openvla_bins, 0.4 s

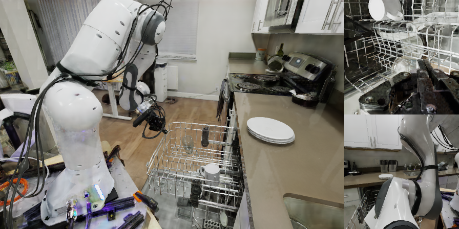R -41 103 1002, 67 72 18, -70 53 48, 0. Camera 451, 0 -90 -44

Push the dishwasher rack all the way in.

97 141 145 130 125 134 0
